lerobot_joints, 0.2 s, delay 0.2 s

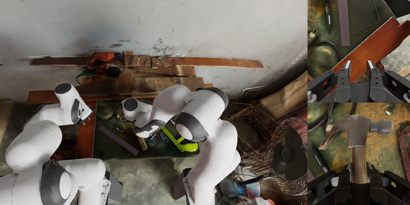R joints 33 16 13 -138 -33 161 8, 368 84 79, 22 5 -97, 37 -93 3, 26. L joints 3 -34 5 -166 4 133 89, 320 349 192, 1 0 -100, -78 63 0, 31. Camera -168 -15 1196, 51 -3 -86, -4 -100 2
{"right_j1.pos": 32.8, "right_j2.pos": 15.5, "right_j3.pos": 12.6, "right_j4.pos": -137.7, "right_j5.pos": -33.0, "right_j6.pos": 161.4, "right_j7.pos": 8.0, "right_grip.pos": 31, "left_j1.pos": 3.4, "left_j2.pos": -33.6, "left_j3.pos": 5.2, "left_j4.pos": -166.4, "left_j5.pos": 4.1, "left_j6.pos": 133.4, "left_j7.pos": 88.8, "left_grip.pos": 37}

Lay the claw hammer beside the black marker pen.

{"right_j1.pos": 36.1, "right_j2.pos": 18.9, "right_j3.pos": 8.1, "right_j4.pos": -138.0, "right_j5.pos": -39.8, "right_j6.pos": 164.7, "right_j7.pos": 15.5, "right_grip.pos": 0, "left_j1.pos": 3.4, "left_j2.pos": -33.6, "left_j3.pos": 5.2, "left_j4.pos": -166.4, "left_j5.pos": 4.1, "left_j6.pos": 133.4, "left_j7.pos": 88.8, "left_grip.pos": 37}
